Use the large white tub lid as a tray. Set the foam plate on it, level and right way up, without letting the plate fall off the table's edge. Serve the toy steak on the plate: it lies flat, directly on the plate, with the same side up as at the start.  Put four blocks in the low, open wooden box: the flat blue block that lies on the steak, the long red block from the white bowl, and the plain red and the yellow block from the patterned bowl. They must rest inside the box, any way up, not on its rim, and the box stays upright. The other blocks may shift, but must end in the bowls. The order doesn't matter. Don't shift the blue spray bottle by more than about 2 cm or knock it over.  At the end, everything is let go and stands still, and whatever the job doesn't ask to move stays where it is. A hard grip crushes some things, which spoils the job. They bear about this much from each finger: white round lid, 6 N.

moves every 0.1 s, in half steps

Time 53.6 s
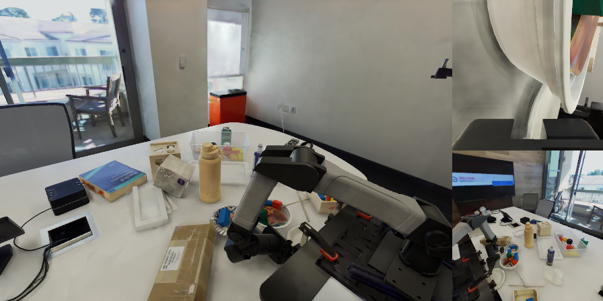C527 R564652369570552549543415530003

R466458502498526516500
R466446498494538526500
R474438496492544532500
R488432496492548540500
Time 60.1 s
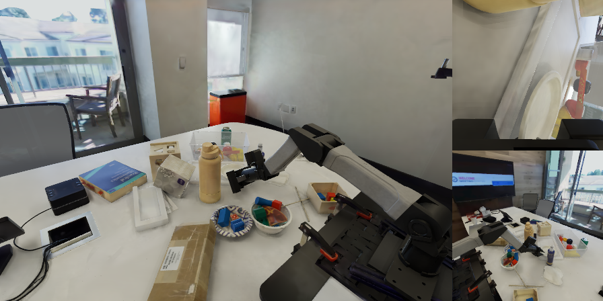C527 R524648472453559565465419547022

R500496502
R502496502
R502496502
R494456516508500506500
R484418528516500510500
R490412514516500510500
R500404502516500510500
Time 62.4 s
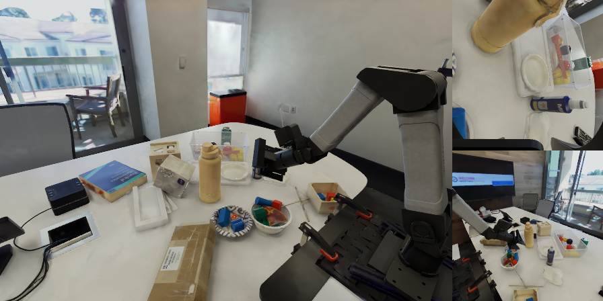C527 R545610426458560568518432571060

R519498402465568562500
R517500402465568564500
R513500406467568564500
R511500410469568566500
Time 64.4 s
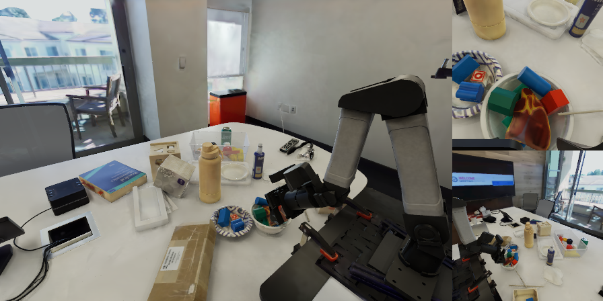C527 R550634392466567566584490553075

R492486508504502506500
R494490506
R496494502
hold
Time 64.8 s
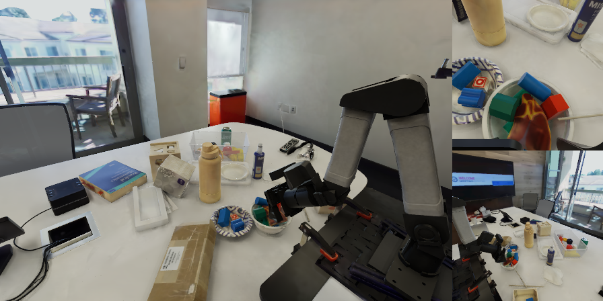C527 R549632393465565568585491552074

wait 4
R498510506498500498500
R496520512
R492528518496498496500
R496542518494498494500
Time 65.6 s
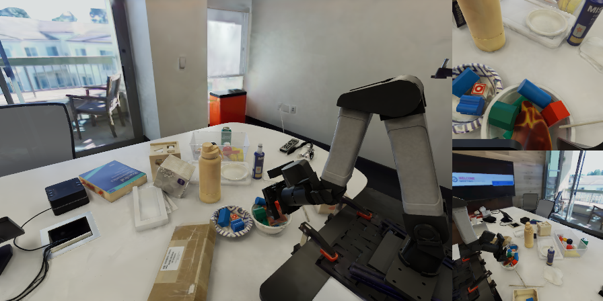C527 R547633396465564569586492551074

R502546512492498492500
R502546508492498492500
R502536502492496494500
R502528498494496494500
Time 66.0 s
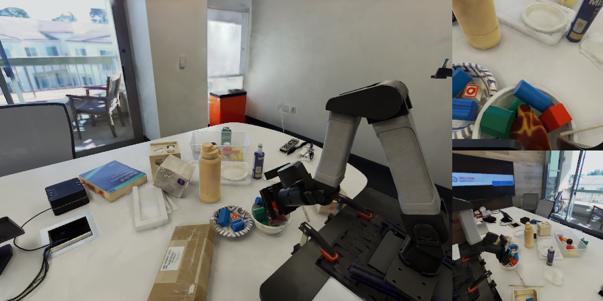C527 R547636399467565569586491549074

R504522492494494494500
R504522490494494494500
R506522490494494494500
R506522490494494494500
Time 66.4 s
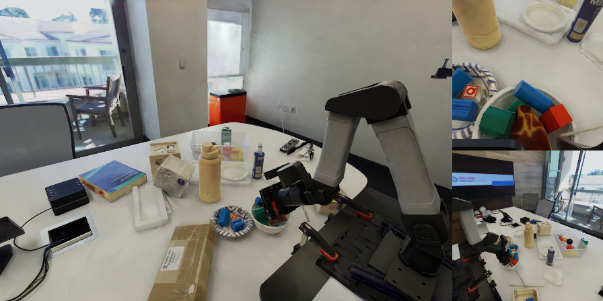C527 R547637399467565568586491550074

R506520490494496494500
R504514494496498496500
R502506496
R502504498
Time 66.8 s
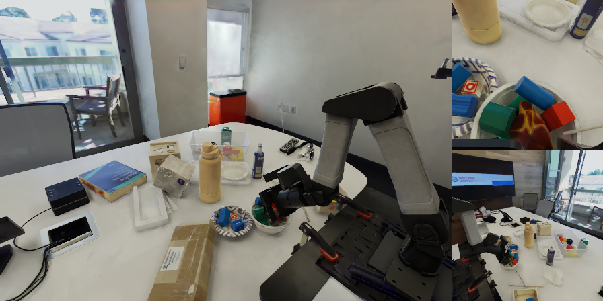C527 R547638398467567567585491551074

R504504496
R504504498
R502502498
hold
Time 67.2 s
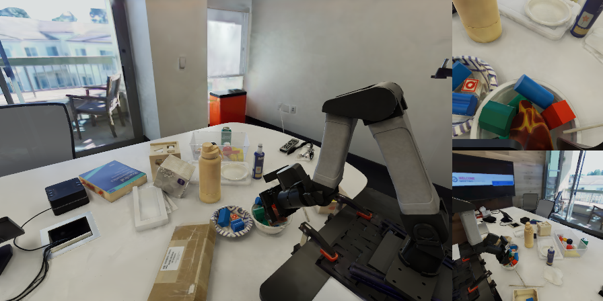C527 R547639398467567566585491551074

hold
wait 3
R502504498
R506510496498500498500
R506512494
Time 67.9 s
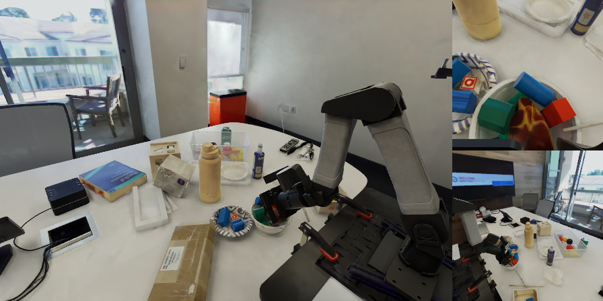C527 R548640398468568566585490552074

R506512494498500498500
R506512494498500498500
R506512494
R504508496
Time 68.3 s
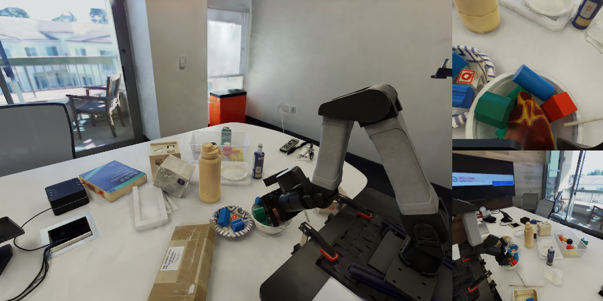C527 R549642396470570564585489552074

hold
hold
R498496502
R498496502
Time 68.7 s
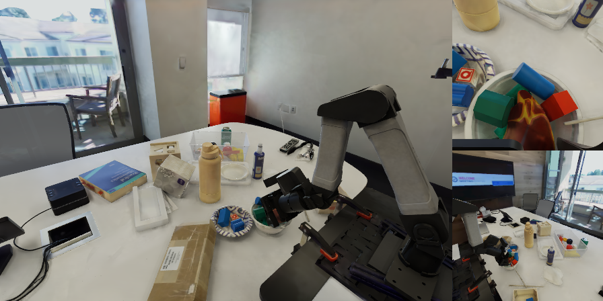C527 R549642396469570564585489552074

hold
hold
hold
hold
